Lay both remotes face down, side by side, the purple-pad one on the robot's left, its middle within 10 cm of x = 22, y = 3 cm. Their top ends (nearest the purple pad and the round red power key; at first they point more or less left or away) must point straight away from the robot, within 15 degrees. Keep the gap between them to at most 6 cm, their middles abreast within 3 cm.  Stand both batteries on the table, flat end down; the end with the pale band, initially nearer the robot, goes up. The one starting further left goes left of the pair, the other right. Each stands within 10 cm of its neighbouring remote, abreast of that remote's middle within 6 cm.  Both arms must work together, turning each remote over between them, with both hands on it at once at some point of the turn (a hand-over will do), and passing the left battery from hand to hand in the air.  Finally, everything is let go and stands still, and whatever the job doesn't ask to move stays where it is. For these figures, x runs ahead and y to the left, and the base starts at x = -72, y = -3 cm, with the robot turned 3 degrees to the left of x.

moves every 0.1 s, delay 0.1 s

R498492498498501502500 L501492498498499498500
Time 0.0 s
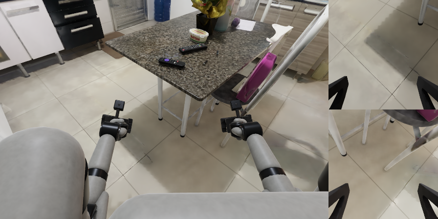C546 R587659383515567573597478501089e575605267 L443659381486568572597522498089e454605265

R495482497497502503500 L502485496496497496500
R490462495495505507500 L503466493494494493500
R490449492492508509500 L502454489491491492500
R487440491491509510500 L504444488491489491500e519500514
R483438492491508511500e475497524 L508442490490489489500e525498523
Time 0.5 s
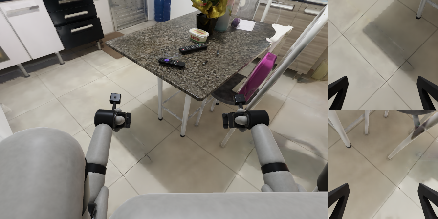C546 R584645377514580559599488494089e573604269 L445644375486579560599512506089e456604267

R485439494493507511500e473493529 L508443492492490489500
R485441495494507510500 L508444494493492490500
R488451499497504507500 L505453496495494494500
R496456500498502503500 L502459499497497497500
R499465501501500502500 L500466499498498498500
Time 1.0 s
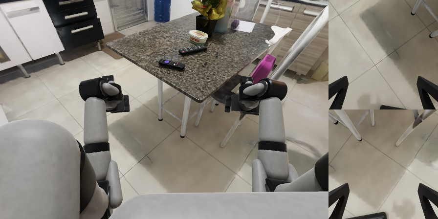C546 R579624372509586550599499483089e565599276 L448623372491585551599501516089e460599276

R499475499498501500500 L500478499
R499475499 L500478499
R499472500 L501475499
R499466501 L500469501
R500465501 L500468501
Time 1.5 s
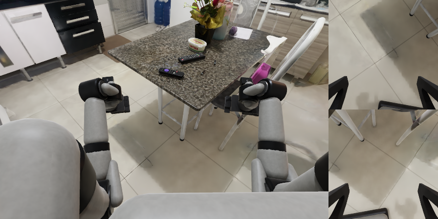C546 R579625371509587549599499484089e566599276 L448624371492586550598500517089e462599275

R500465501 L500468501
R500465501 L500468501
R500465500500499500500 L500468500
R497468499499494499500 L500468500
R494471498499489498500 L499468500
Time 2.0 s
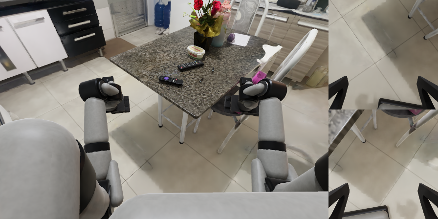C546 R580627373506587549599500487089e572599278 L450626372491586550598500518089e464600277

R493476497498484497500 L499468500
R492478497497481498500 L499468500
R493478496497480497500 L499468500
R494477497497480497500e539449497 L499468500
R494477497497480497500e537445500 L499468500
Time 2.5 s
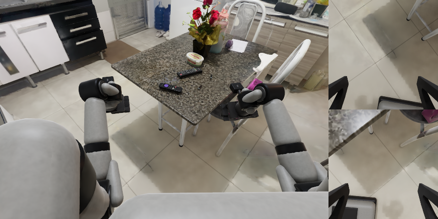C546 R578630365495590543598496519089e591590270 L452623368491586549598500518089e467597272

R495477497498481496500 L500468500
R495476497498481496500 L500467500
R493477497497480497500 L500467500
R495476498497480497500 L500468500
R497474500498480496500 L499467500
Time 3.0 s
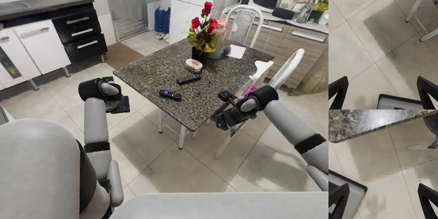C546 R568639364485593534585494553089e601579274 L448625369491587549598499519089e463599274

R496474500498481496500 L499467500
R494474500498481497500 L499467500
R494475500498480497500 L502472500499503498500
R493475499498480497500 L504477499499505496500
R493475499498480497500 L506487499500509492500
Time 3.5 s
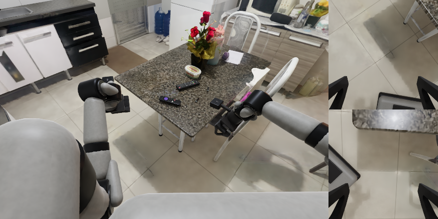C546 R565644364481595523562494578089e605567281 L449624373496586550599496515089e460600276

R492477501498480497500 L508499497500512488500
R492481499498480497500 L507505496500513487500
R492482499498481497500 L508505497500513487500
R492482498498481497500 L506504499500509491500
R493483500498483497500 L504502500500506495500
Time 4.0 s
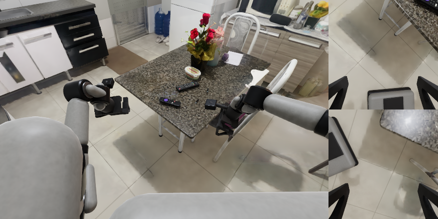C546 R562635361479597511531496595089e608553285 L454623371521585548597478497089e450593274

R495487500498488498500 L507500500500504496500
R496489501499490499500 L505500500500503497500
R494490499499490499500 L503500501
R495490499499490498500 L502499501
R496490500499491498500 L504499501
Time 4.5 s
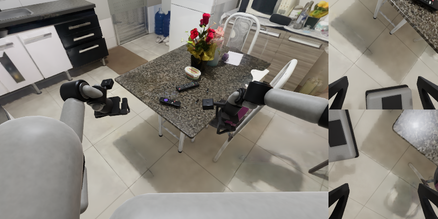C546 R560631360480598504512499599089e607548286 L455623371525584548597475494089e446592273

R496491500499491499500 L504499501
R495492500499492499500 L503500500
R497494500499495499500
R498495501
R498496502
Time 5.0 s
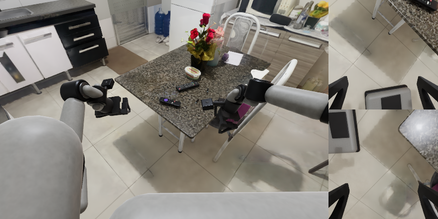C546 R560629360482598500503500600089e607546287 L456623371526584548596474493089e446591273

R497497501
R497497501
R497497501
R498498501
R499498500
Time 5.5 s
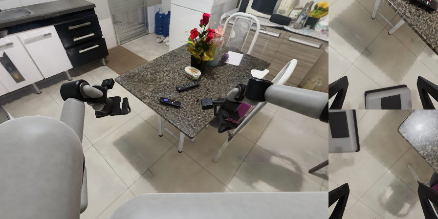C546 R559629360482598500503500600089e607546288 L456623371526584548596474492089e446591274

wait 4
B505500500
B510500500
B515500500
B518500500
B519500501
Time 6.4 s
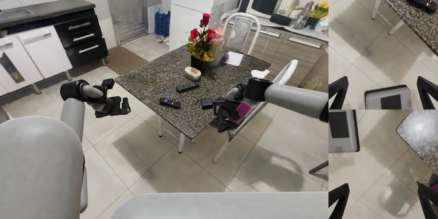C546 R559629361482598500502500600089e607546289 L456623373526584548596474492089e446591275

B519500500
B520500500
B520500500
B520500500
B520500500
